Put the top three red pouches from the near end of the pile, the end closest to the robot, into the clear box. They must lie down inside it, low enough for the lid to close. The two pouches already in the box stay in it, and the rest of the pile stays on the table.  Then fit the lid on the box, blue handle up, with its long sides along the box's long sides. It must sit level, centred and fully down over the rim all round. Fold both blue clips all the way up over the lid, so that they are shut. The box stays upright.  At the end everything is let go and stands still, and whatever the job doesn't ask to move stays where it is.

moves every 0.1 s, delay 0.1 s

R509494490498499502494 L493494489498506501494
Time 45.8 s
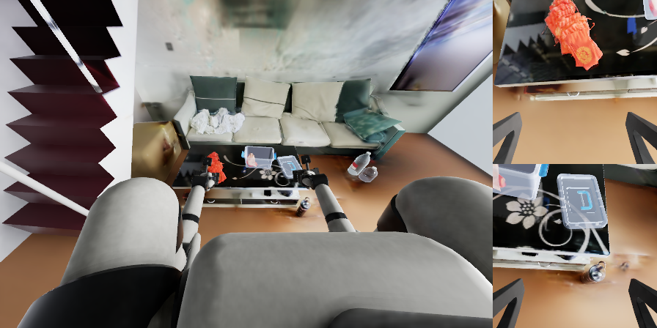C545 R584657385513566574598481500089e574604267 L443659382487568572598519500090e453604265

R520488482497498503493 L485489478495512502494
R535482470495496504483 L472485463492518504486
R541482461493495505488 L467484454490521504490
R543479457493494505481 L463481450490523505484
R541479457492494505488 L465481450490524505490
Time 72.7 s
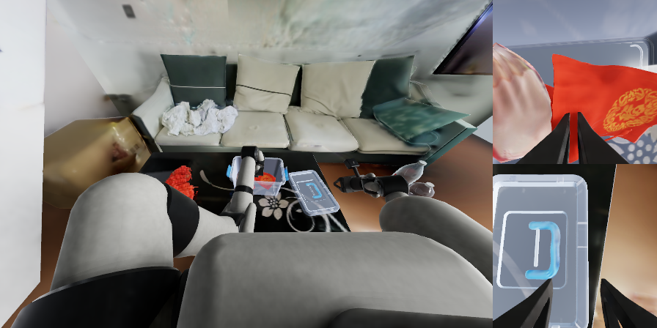C546 R615638354489579560598500517040e600594244 L514649375514593533598490485006e491595284

L498520504
L497520503
L498510503501500501528
L498502504501500501528e505499501
L498499504501500501521e506499501
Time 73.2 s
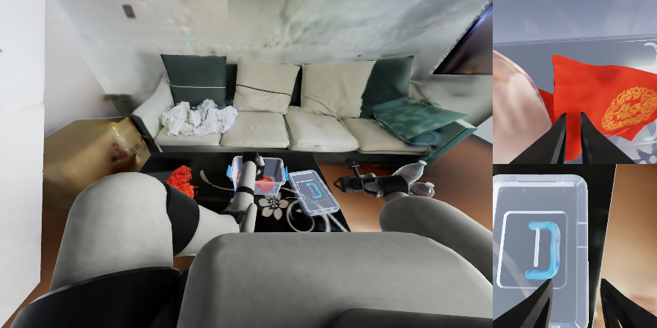C546 R615638354489579560598500517040e600594244 L513657375513594533599492485021e492594285

L501499503
hold
hold
hold
hold
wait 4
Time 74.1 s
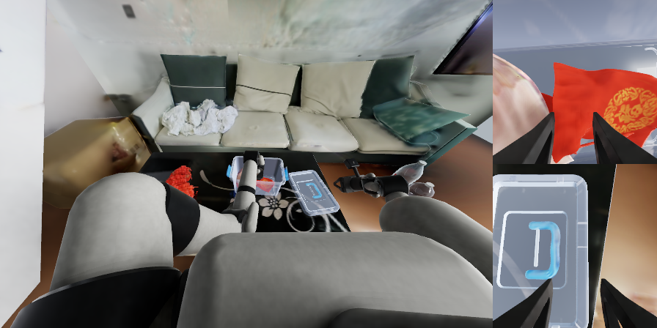C546 R615638354489579560598500517040e600594244 L513656376512593533599492485032e493594285

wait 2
L498485500
L497468500
L495449502507503497500
L493439503513507494500
L475447496514511493500
L460462488513515494500
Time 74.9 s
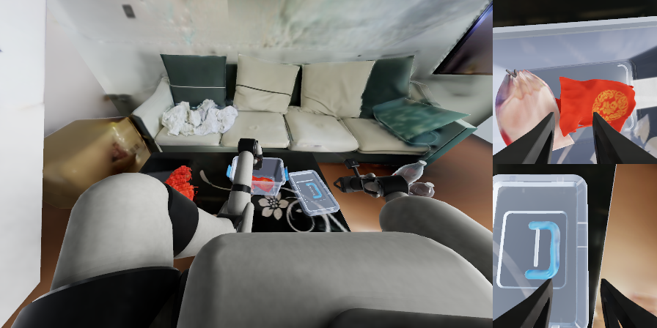C546 R615638354489579560598500517040e600594244 L511633378521587544597488479032e486596282

L443481483508516500500
L435492482504516504500
L430500481501515507500
L431502480501516507500
L433503479500515506500
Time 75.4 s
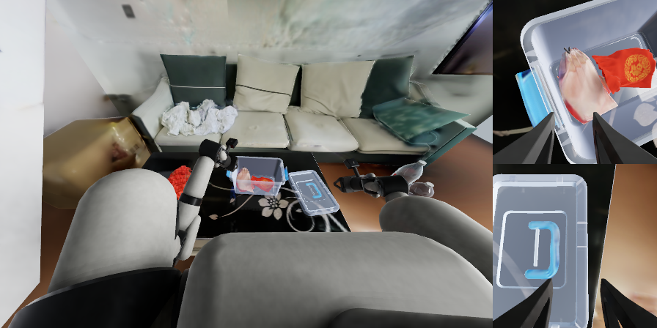C546 R615638354489579560598500517040e600594244 L483625370534582546588491453032e449596273

L432506477499514507500
L436513472498512507500e444466466
L439516469498511507500e454467463
L438519467498510507500
L441522465497509507500
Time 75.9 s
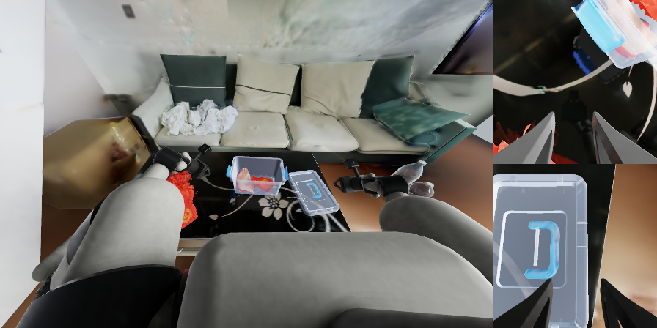C546 R615638354489579560598500517040e600594244 L447627359533585541575503434032e420580256

L444526463496508506500
L445526463496507506500
L443526463496507506495
L446526463496507505495
L455531471496506504500
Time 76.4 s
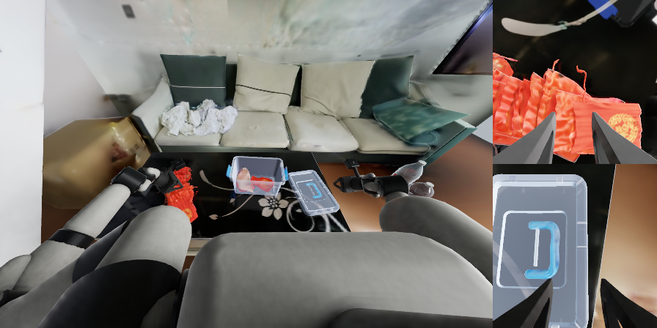C546 R615638354489579560598500517040e600594244 L421634345529588536566509425029e414574242

L465535479497505504500
L488533492497503502500
L501530502
L505515507
L498498509
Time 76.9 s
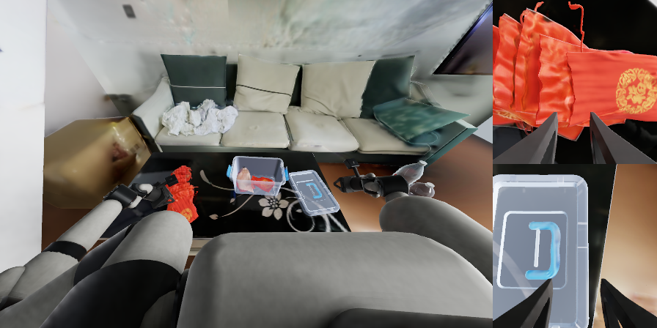C546 R615638354489579560598500517040e600594244 L412649338528591530561507421027e413574240

L496496506
L498500502
hold
hold
hold
hold
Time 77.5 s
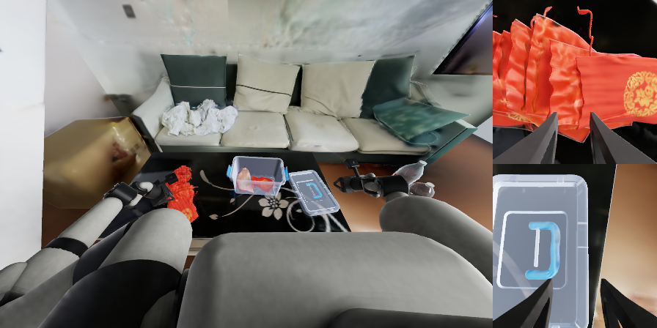C546 R615638354489579560598500517040e600594244 L411648340527591531561509421027e413574241

L500502500
L501502499
L501502499
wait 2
L503508502
L505514504
L505515506501501500500
L502510508
L502509508
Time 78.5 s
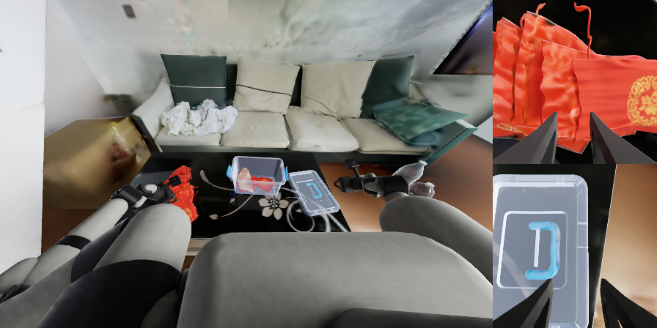C546 R615638354489579560598500517040e600594244 L412653341527591531561509421027e414575243

L504510506
L503506504500500500473
L501501503500500500473
L499499502501500500487
L500501501500500500494
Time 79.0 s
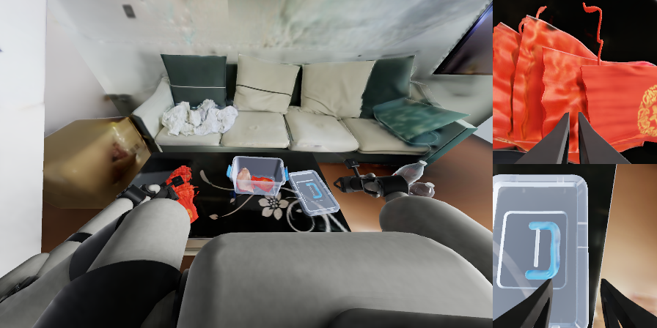C546 R615638354489579560598500517040e600594244 L413656343527591531560510421007e414576245

L500502500500500500494
L499502500500500500494
L499491500
L499481500
L500468500
L503464498
L503469495
